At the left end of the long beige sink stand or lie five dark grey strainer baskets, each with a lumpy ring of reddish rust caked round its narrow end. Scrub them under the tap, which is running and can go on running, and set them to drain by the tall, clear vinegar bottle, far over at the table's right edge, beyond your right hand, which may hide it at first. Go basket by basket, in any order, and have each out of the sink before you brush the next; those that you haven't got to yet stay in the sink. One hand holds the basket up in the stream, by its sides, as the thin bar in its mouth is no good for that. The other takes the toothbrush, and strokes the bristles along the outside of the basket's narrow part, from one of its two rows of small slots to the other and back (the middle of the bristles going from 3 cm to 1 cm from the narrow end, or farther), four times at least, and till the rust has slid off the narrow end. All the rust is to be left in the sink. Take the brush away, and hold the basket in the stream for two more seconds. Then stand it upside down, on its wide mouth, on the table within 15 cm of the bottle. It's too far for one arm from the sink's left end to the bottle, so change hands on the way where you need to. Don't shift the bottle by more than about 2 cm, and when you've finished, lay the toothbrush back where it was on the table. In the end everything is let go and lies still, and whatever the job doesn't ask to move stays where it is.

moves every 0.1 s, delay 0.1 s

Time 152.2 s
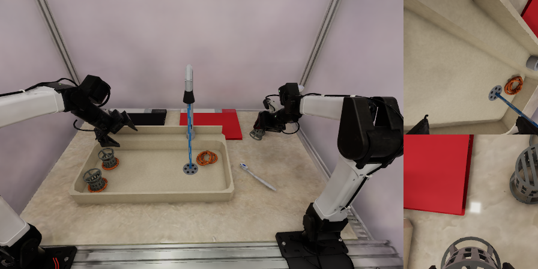C541 R567634415468581550595527517045 L435623382541588526573452548078

R539522522505502479490 L451522486482500526500
R532518518504502483490 L459518486484500522500
R525518514503501487490 L464516486486500519500
R519519510502501490490 L470513487487501517500
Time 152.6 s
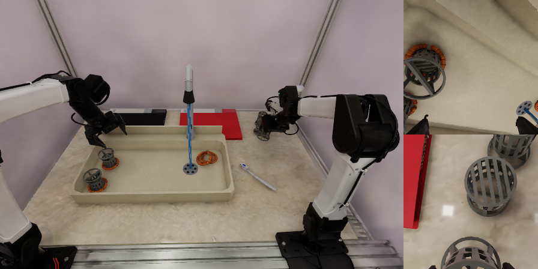C541 R576640421484582554598509515045 L424626382522596515579474555078

R515522506500500493490 L473512489488501515500
R514524503499500494490 L476511490489501513500
R513525499498500495490 L478510489490501511500
R511522497497500496490 L483509489491501509500
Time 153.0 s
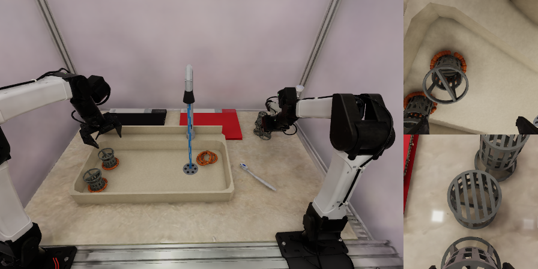C541 R578642424489581558599503515045 L418628382511599509581486556078

R510522496497500497490 L485508490492501508500
R509522496497500498490 L486507491492501508500
R508524495496501498490 L486508492492501508500
R508525494496501498490 L486508492492500508500
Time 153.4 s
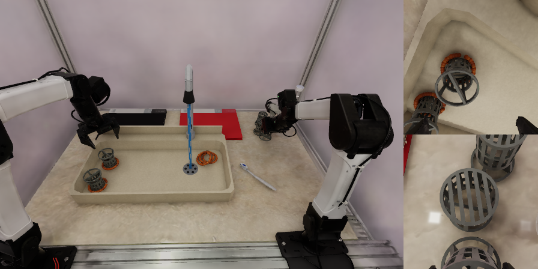C541 R579644424490580559599501516045 L415629381506600507582491557078

R507522495496500498490 L488508491493500506500
R507518494496500498490 L490507491494501505500
R507516495496500498490 L492506491494501504500
R507515494496500498490 L492506491494501504500
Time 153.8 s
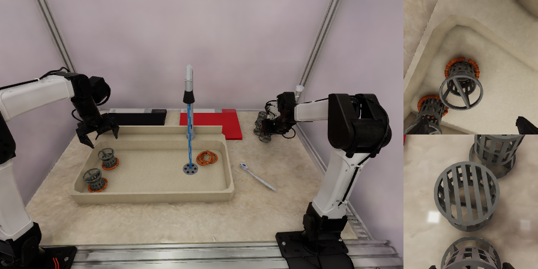C541 R579646424490581558599501515045 L414629382504600506582493557078

R507515494496500498490 L493506491494501504500
R506515494496500499490 L493506491494501504500
R506514494496500499490 L494505492495501503500
R504510495497500499490 L496504494496501502500
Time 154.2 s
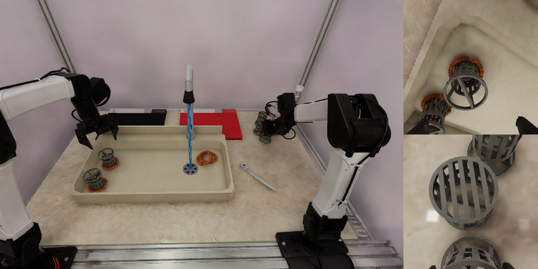C541 R580648424491581557599500515045 L413630381502600504582496557078

R502504497 L498501497
hold
hold
hold
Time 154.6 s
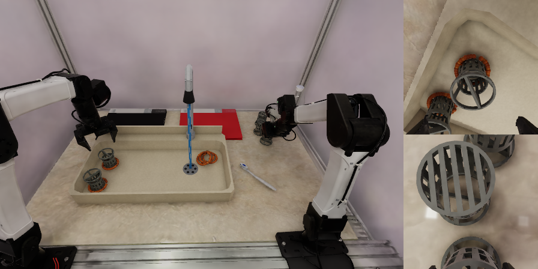C541 R581649423491582556599500516045 L412631379500600500583500556078

hold
R500501499499501500524
R500500499499501500524
R500501499499501500523
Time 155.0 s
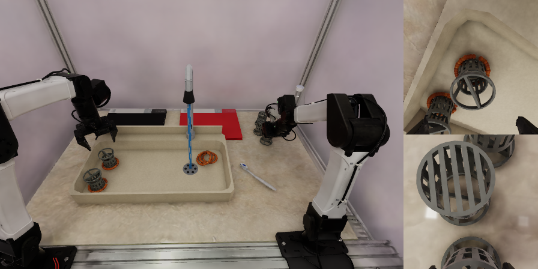C541 R581649423491582556599500515056 L412631380500600500583500556078

hold
hold
hold
R499494497
R500487496
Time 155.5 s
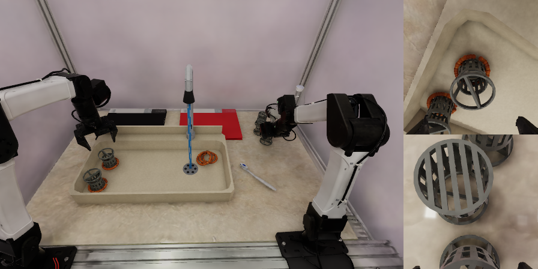C541 R581650423492583556599499515067 L412631380500600500583499556078

R501471491500500501500
R501454487
R501447478504496501500
R502447471506492501500
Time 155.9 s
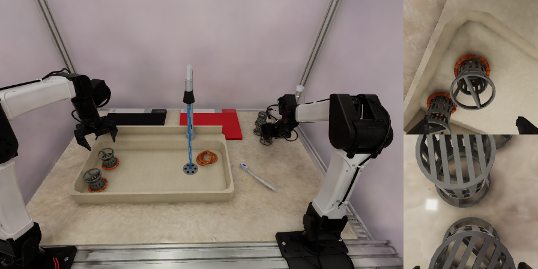C541 R582647418492585552599500515067 L412631380500600500583499556078

R501462476505492501500
R499486467502489501500
R495502462500486501500
R494507456500485502500
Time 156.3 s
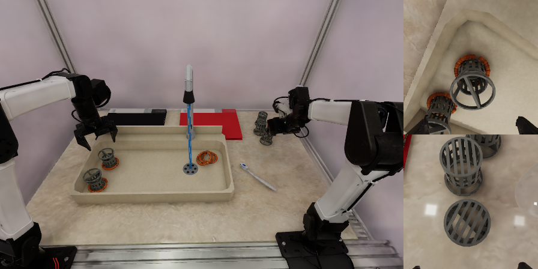C541 R583637411490583555598499520067 L412631380500600500583499556078

R492500458503483502469
R488495461506482502469
R485496463506481502480
R481499462505481503500
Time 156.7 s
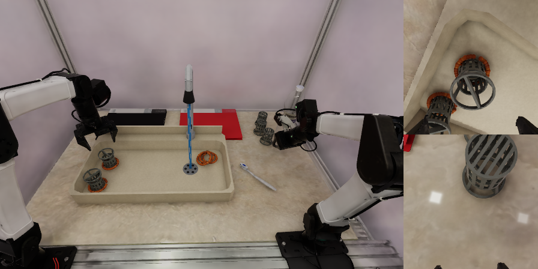C541 R583641396483584552595500531037 L412631380500600500583499556078

R478500464505481503500
R476501464504481503500
R472502464504481503500
R468502464503481503500
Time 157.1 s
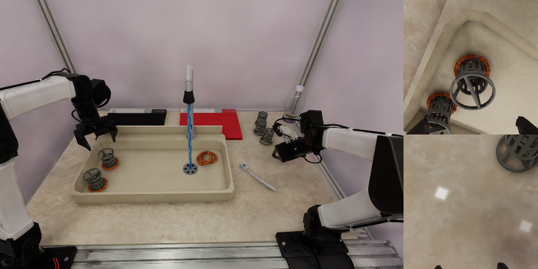C541 R579643384476583551590499544037 L412631380500600500583499556078

R464503464503481503500
R472500475502486503500
R476500480502488503500
R478500483501490503500
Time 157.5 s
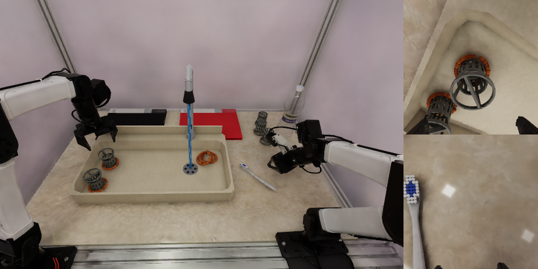C541 R572644374468582548583499556037 L412631380500600500583499556078

R476502481501489503500
R478501483501490503500
R482499486501492503500
R485499489501493503500
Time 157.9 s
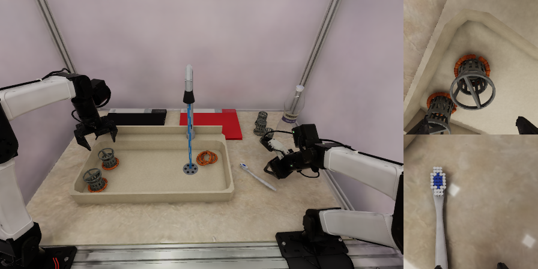C541 R567645369465581546578499563037 L412631380500600500583499556078

R486499490501494503500
R487499490501495503500
R486499490500495503500
R487499491500495503500
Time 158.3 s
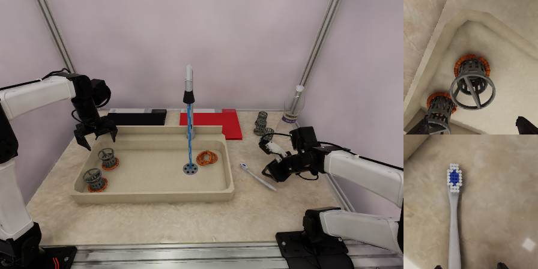C541 R565646367462581545575498566037 L412631380500600500583499556078

R489499493500496503500
R492499494500498503500
R493498496500499503500
R494497497500499503500
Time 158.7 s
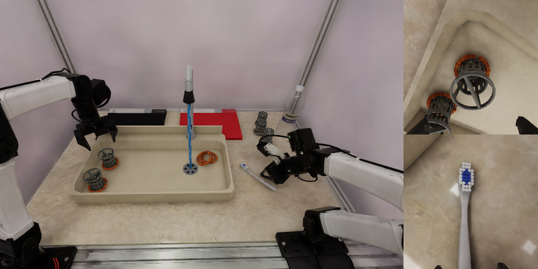C541 R563646365461581544573499568037 L412631380500600500583499556078

R495498498
R495498498
R495498498
R495498498
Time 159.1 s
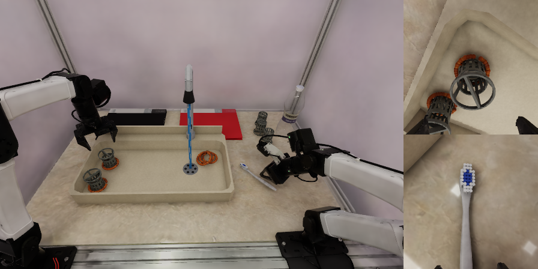C541 R563646365461581544573499568037 L412631380500600500583499556078

R496498498
R497499499
R498499499
hold
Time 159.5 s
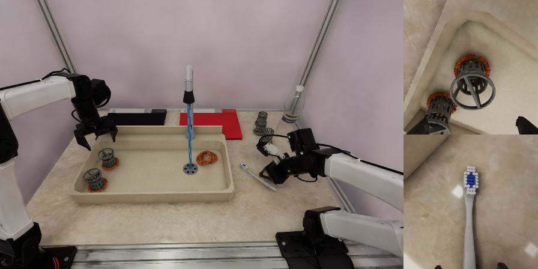C541 R562646365459580544573500568037 L412631380500600500583499556078

hold
hold
hold
hold
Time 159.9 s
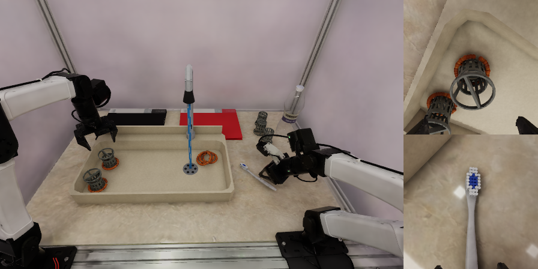C541 R562646364458580544573501569037 L412631380500600500583499556078

R500505500497501503495 L500506500
R500509500494501506495 L500512500
R500517501491502509500 L500523500
R500519502491502511500 L500530499
R498516504493502511500 L500533499
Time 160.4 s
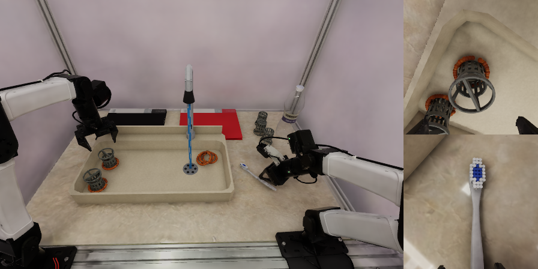C541 R562650363455581537573510567033 L412633380500600501583499556078

R496508506497501509500 L500527501
R496505508501500507500 L500522502
R497505507502500505500 L500519501
R499508506502500503500 L500518500
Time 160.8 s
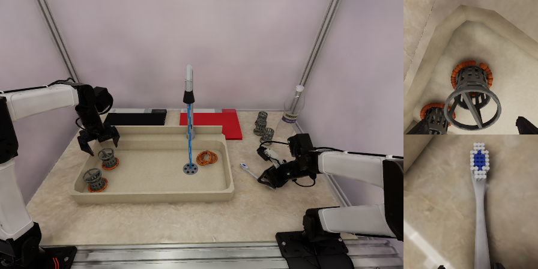C541 R561654363450580532573520565033 L412638380501600501583499556078

R500508506502500502500 L499518498
R500507507503500502500 L499517497
R500506508503501502500 L499517497
R500506507503500502500 L499516496
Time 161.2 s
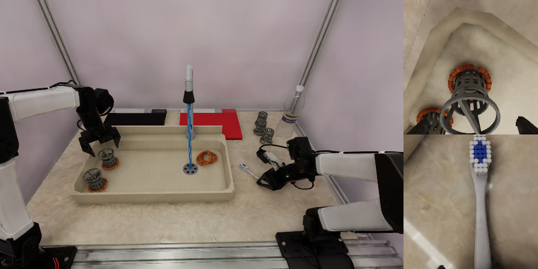C541 R561657362448580531573522565033 L412640381501600502583498556078

R501503507503500501500 L499515496
R501502505 L499514496
R502502503 L499513496
R502502503 L499512496
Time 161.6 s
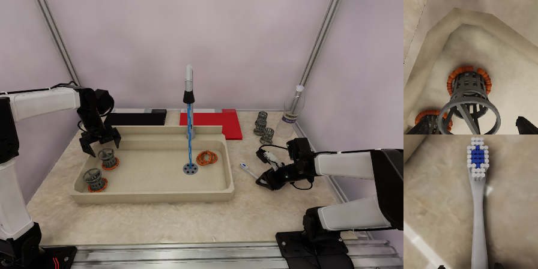C541 R560658363447578533572522565033 L412641381501600502583498556078

R502502503 L499511496
R502502503 L499506498
R502502502 L500502499
R502502501
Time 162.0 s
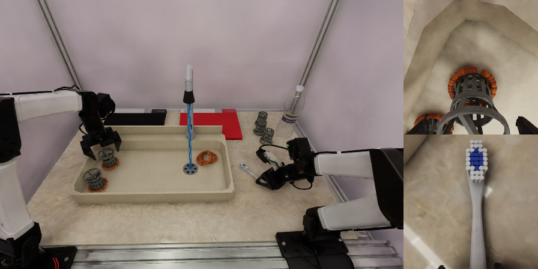C541 R560658364447578533572522565033 L412644380500600500583500556078

R502502500
R502502500
R502502499
R502502499500501499468 L500499499500500500460
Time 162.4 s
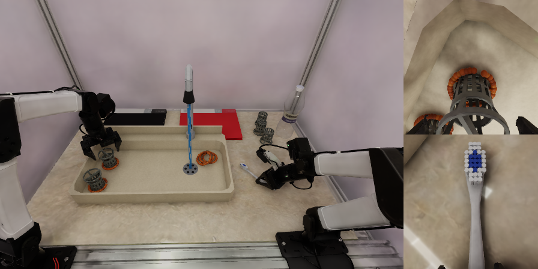C541 R560658364446577533572522565033 L412644380500600500583500556078

R502502499500501499468 L500499500500500500460
R501501500500500499483 L500499500500500500460
R501500500500500499489 L499499500500500500460
R501500500500500499489 L500499500500500500460
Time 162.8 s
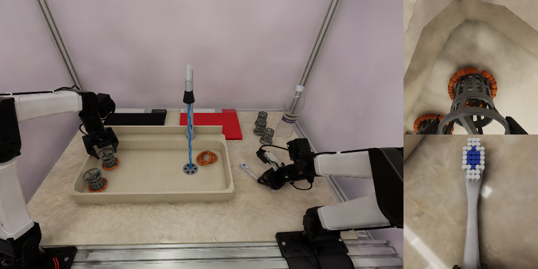C541 R561658364447578533572522565013 L412644380500600500583500556056

R501500500500500499489 L500499500500500500460
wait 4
R500495500 L500492500
R500490500 L500485500
R500476500 L508473499502500498490
R499463501 L515461500504500495490
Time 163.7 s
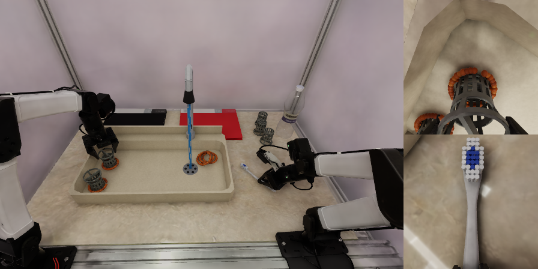C541 R561658363448579533573521565013 L412643380500600500583500556056

R495451503 L529461499508499491490
R492448502501499503490 L540463496510499487490
R491458498499500503490 L542468495511499487490
R484466492497500504490 L545474495511499485490
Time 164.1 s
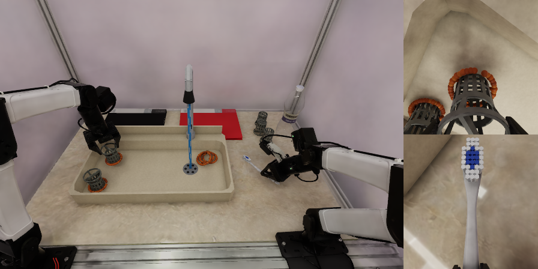C541 R562646365449579535574518565013 L418636379506600504583492556056

R477470489496500505490 L546482497511498484490
R474470489497501506490 L546486498511498484490
R469471490498502508490 L551484501512498482490
R466473490498503508490 L553480503514497481490
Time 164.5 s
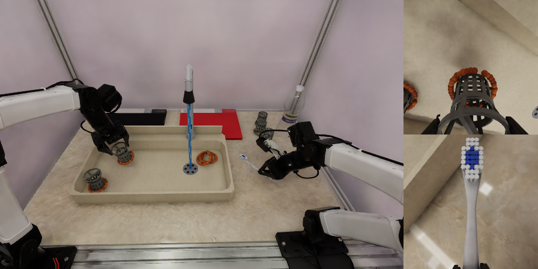C541 R556640361448579531572521566013 L430632376518598511582479554056

R464476490498504509490 L551479504514497481490
R463476491498505509490 L552478504515497480490
R462476494499506510490 L553476505515497480490
R461475496500506510490 L552476505515498480490
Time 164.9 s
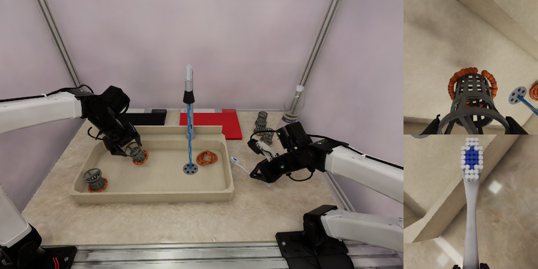C541 R547638354445579526570526566013 L444631374530593520577464552056

R459475498501507511490 L554474506515498479490
R457475498501507512490 L555474506515498478490
R456475499502507513490 L553473506515498479490
R455477499501507513490 L555471506516498478490
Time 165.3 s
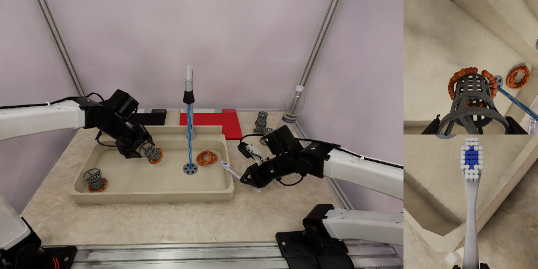C541 R537637348443579524569530565012 L457629373542586528572449548056

R453480499501507513490 L555468506516498477490
R454481499501507513490 L553467506516497478490
R450482497501507515490 L553464507517497477490
R448483496500507516490 L553464508517497477490
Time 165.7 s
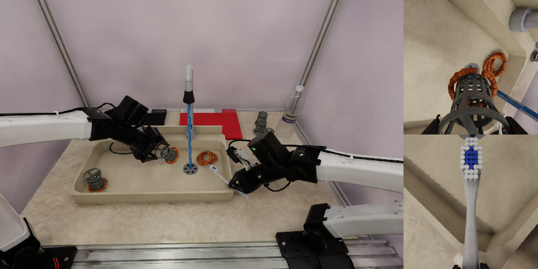C541 R527638343441578523569533564012 L472627371554577534564436543056

R452483497500506515490 L545467508516496479490
R451485500500506515490 L538471509514496482490
R448485504500506516490 L532476510512496484490
R447481516501505515490 L523481510509497488490
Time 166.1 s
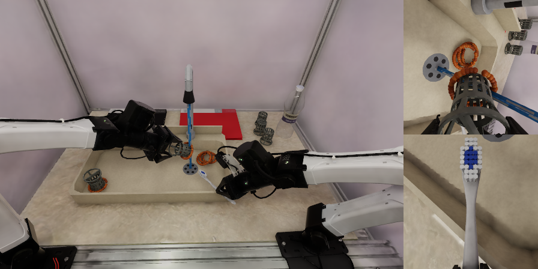C541 R517640340439576523569537562012 L483622370564564542553423536056

R449476525501504515490 L516486509507497491490
R457469528503504516490 L510489508505498493490
R466469527503503514490 L508490507505498494490
R473472524502501513490 L508491506504498495490
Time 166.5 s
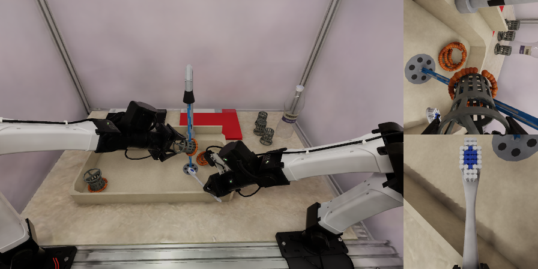C541 R507642344438574524570540559012 L486620371567559545549419534056

R474473522501500511490 L507492505504499496490
R475474520502499511490 L507492505504499496490
R477475515502497510490 L505493503503500497490
R479476512502497510490 L504494503502500498490
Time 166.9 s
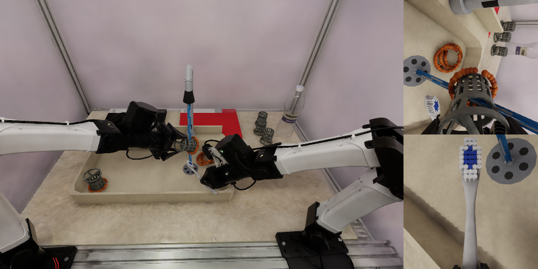C541 R505641350437573526572541556012 L487619372568557547546418532056

R479476512503497510490 L502497501
R479477512503497509490
R479477513503497509490
R479476512503497509490
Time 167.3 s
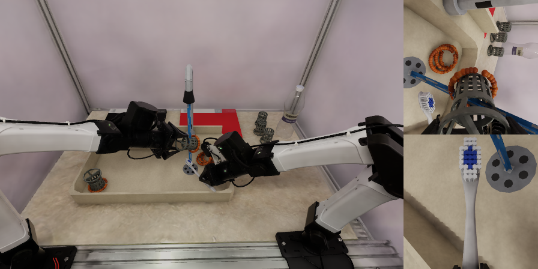C541 R504640352437573526571542557012 L488618373569555548545417531056

R481477509503498509490
R482478506503497509490
R483478505503498509490
R483478505503498509490
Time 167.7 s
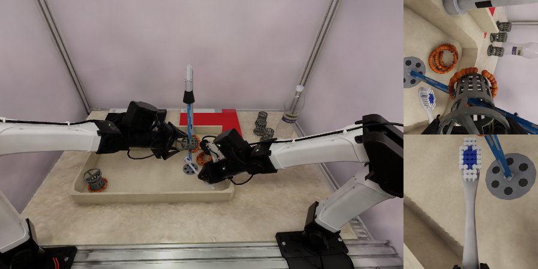C541 R503640353436573526571542557012 L488618373569555548545417531056

R483479505502498509490
R485480505502498508490
R489486503502498506490
R495493502501499503490
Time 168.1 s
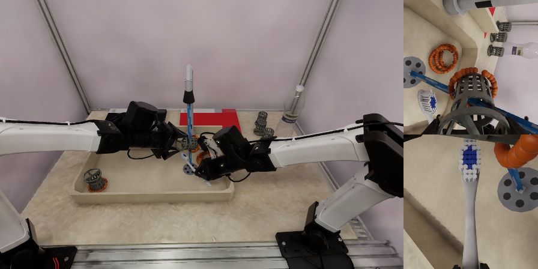C541 R499636354432568526567545559012 L488618373569555548545417531056

hold
hold
R501502500
R501502500
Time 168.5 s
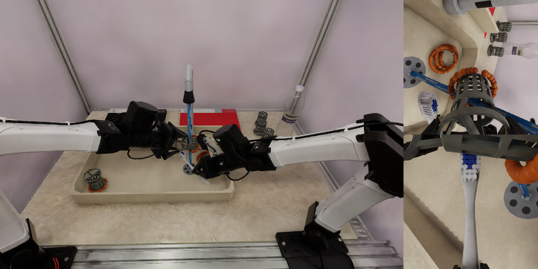C541 R498634355430567526566546559012 L488618373569555548545417531056

R501502500
hold
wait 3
R504493503501499499490
R506485506502498499490
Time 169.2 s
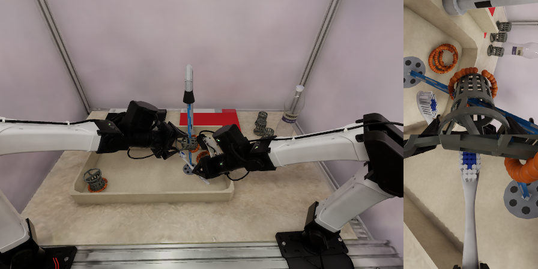C541 R498634355430567526566546560012 L488618373568555548545417531056

R508482507504497498490
R509481504505494497490
R508487498505494497490
R506491495503495498490
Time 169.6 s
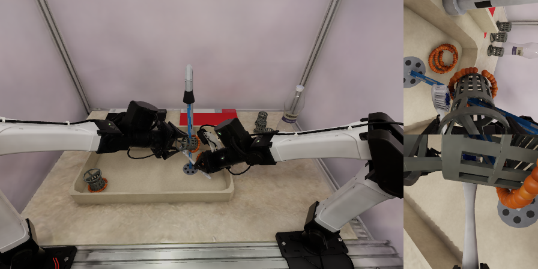C541 R499631358431567527565543563012 L488618373568555548545417531056

R504495494487509504490
R504496495472524511490
R503495495459536516490
R503494496452544519490
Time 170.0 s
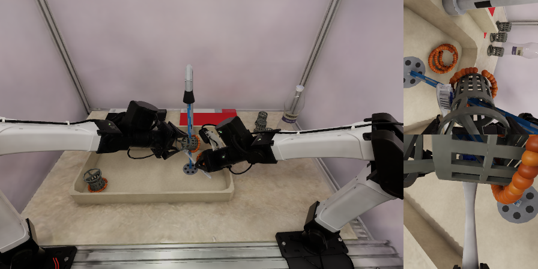C541 R500630358431567526569550553012 L488618373569555548545417531056

R503494496462534515490
R503495497475523510490
R505498490482510504490
R506502483485503501490
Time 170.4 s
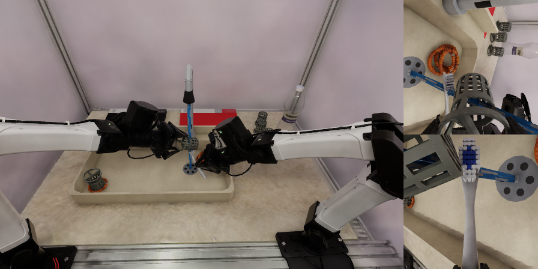C541 R500630358431567526572569512012 L488618373568555548545417531056

R506502483488500500490
R505500486494497499490
R504498490500494498490
R504497493516480494490
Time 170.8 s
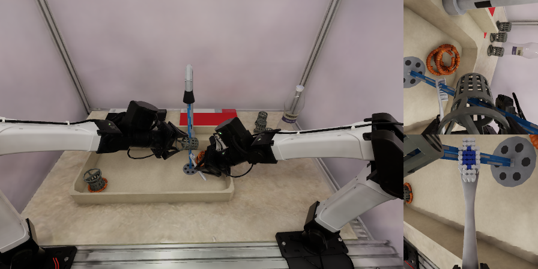C541 R501632355431570520572569507012 L488618373569555548545417531056

R504496494532467490490
R503495495536463489490
R503495496535465490490
R502492501528476493490
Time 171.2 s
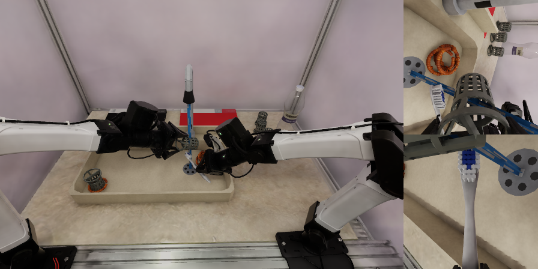C541 R501632354431570519571558540012 L488618373569555548545417531056

R501490505521486496490
R501488507516493499490
R500486509513498501490
R499485511512500502490
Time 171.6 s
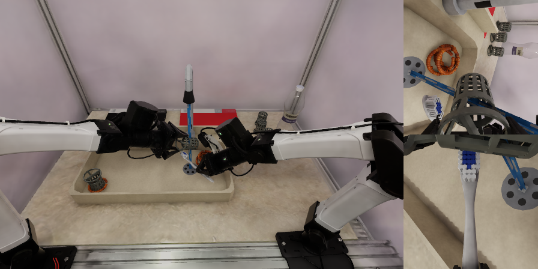C541 R501632355432570520565546561012 L488618373569555548545417531056

R499484512511501502490
R499486509509501502490
R500487506507500502490
R500489502504500502490
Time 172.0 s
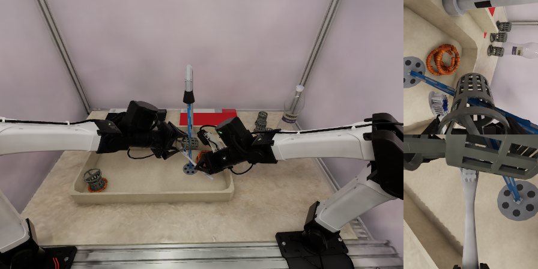C541 R501631357431569524564541564012 L488618373569555548545417531056

R500491499501500502490
R500491499490511506490
R500491499478522511490
R501491499474526512490
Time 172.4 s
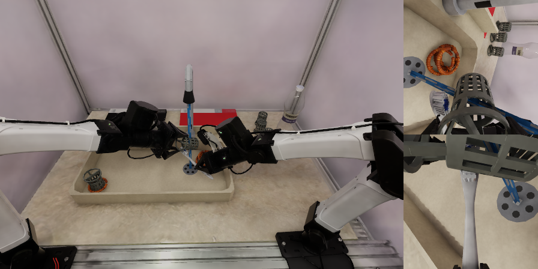C541 R501631357431568524566544562012 L488618373569555548545417531056

R501491499475525512490
R501491499483518509490
R501491499489511506490
R501491499494507504490
